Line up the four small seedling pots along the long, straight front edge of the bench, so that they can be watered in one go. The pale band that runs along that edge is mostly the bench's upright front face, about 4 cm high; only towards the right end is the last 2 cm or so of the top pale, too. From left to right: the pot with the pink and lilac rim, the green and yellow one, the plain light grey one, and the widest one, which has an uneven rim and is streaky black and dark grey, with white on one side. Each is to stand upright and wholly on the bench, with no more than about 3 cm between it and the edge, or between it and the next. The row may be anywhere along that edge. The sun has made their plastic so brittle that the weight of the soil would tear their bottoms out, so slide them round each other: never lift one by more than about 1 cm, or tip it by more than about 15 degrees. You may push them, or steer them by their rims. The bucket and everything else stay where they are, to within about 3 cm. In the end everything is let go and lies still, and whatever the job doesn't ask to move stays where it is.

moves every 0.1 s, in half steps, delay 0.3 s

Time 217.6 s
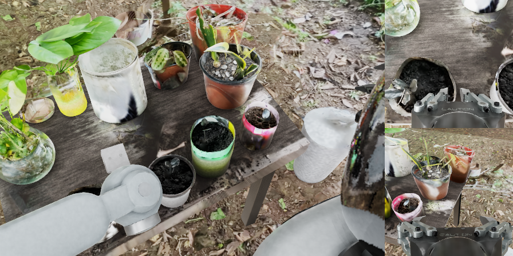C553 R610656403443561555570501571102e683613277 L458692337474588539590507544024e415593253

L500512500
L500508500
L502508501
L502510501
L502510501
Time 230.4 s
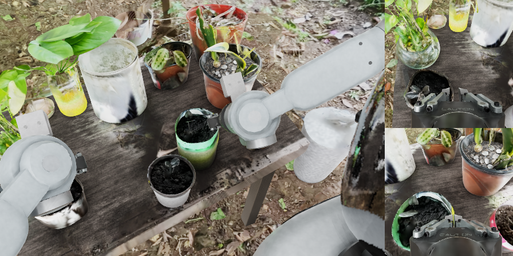C553 R517685393484579559596498528003e607583369 L434666343480585549592499540017e418595222

R419494509501482503498
R419496504500480504498
R423496500500476504498
R421496495499474502498
R424496487499472502498
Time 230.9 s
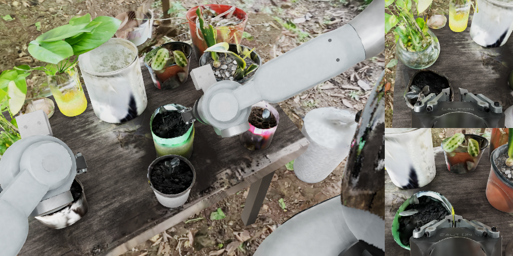C553 R499685397477579557592498540003e597584370 L434666343480585549592499540017e418595222

R422496482498470504498e479514502
R429496478499470502498e482516501
R428496474498470504498
R428496460498470504498
R432496456499474502498
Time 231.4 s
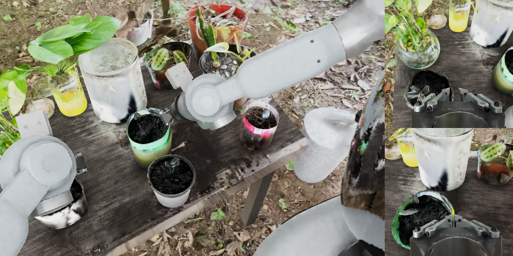C553 R482685396464579549579498561003e590585370 L434666343480585549592499540017e418595222

R438496447499476502498
R443496441498476504498e480520500
R454496433499478502498e486524502
R460498429497482503498
R469498420497482503498
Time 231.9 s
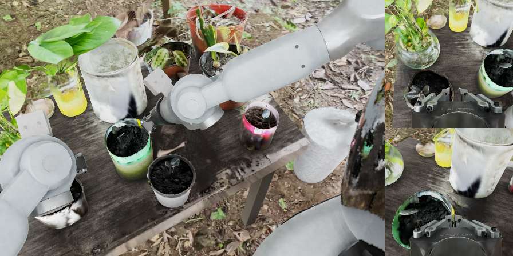C553 R467685387453579540563498578003e584586370 L434666343480585549592499540017e418595222

R479498416497484501498
R492498417497488501498
R500498419497490501498e503526503
R501498441497494501498e508532506
R503498451497496503498
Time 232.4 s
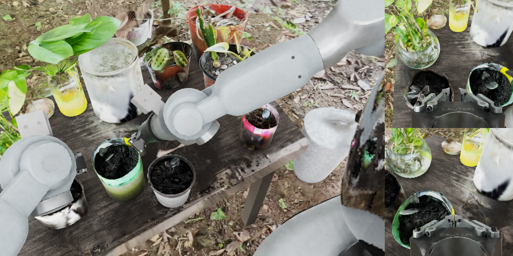C553 R461685372448579534553498585003e581589370 L434666343480585549592499540017e418595222

R507498457
R507498455
R504498462
R501498470e505524503
R502498472e507528503
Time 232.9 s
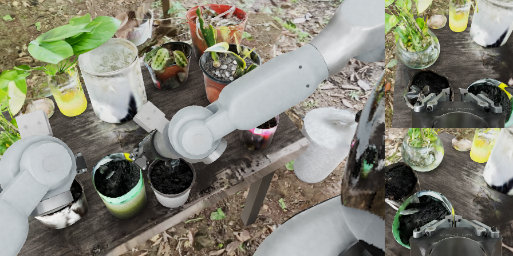C553 R463685361447578533550498586003e582593370 L434666343480585549592499540017e418595222

R502500472
R500500471
R500500476
R500502476
R500504476e502524501
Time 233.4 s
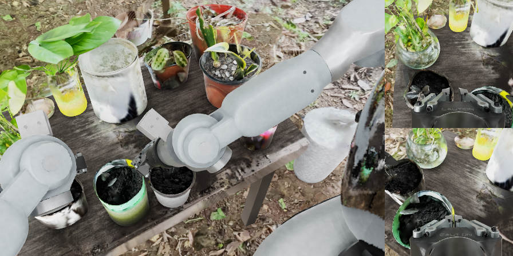C553 R465685357447578533550498586003e582597371 L434666343480585549592499540017e418595222

R498504479e502524501
R498504479
R498504481
R498504481
R498504481
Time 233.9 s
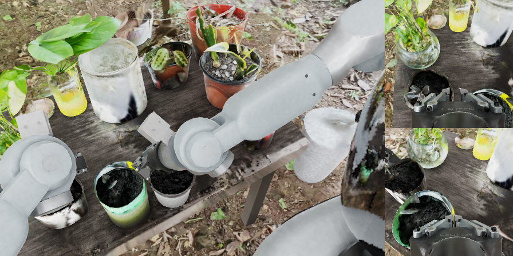C553 R465685356447578533551498586003e583599371 L434666343480585549592499540017e418595222

R499504482
R499502484
R498502486
R499502488
R500502491
R501502494
hold
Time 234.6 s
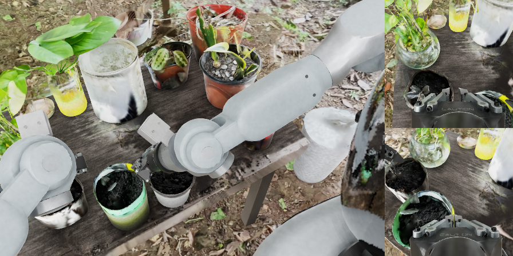C553 R465685354446578532550499587003e583599371 L434666343480585549592499540017e418594222

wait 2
R501502498498500499516 L494508508497488501507
R501500498498500499516 L487516518497478503507
R499492502500500500513 L482532520495472502505
R499482513 L480544519493468501500
R506460516505502504500e521498503 L478550519493470501500
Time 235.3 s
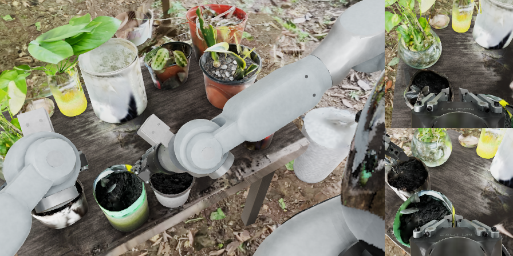C553 R465685353446578531549500587005e583599371 L434666344478585548590499543019e417593224

R511440518506502507500e533492504 L477550520493470501500
R536450523507502510500 L478550519493468501500
R556466528508502510500 L480548519493468501500
R568480529507502510500 L481542518493468501500
R569480527507502510500 L483536518493470501500
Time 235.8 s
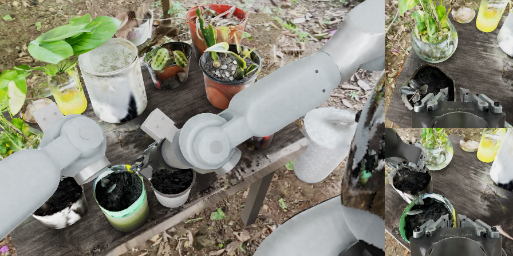C553 R467678352444577531548501587018e588599371 L429678350464587534573503568023e416585248

R570480530507502508500 L488518512497484501500
R569482527506502507500 L493504506
R568482529506502507500
R571482528506502505500
R571484528505502504500 Le496514494
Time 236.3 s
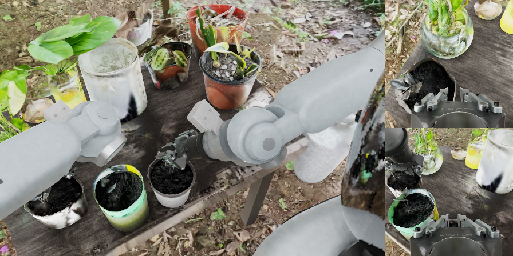C553 R483673358437570534548500587018e610597370 L427687353458588522557507582023e418584265

R568484529505502504500 Le496514494
R569484532505504504500
R570484530505502504500
R572484531
R572484531503504503500
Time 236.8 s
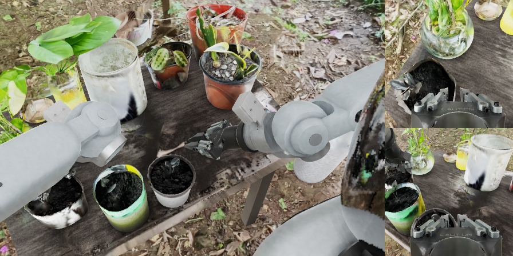C553 R500669362434566536548500588018e634596363 L426687353458588522557506582023e417586265

R569482532503504503500
R572486531
R570484534
R570484534
R570484534
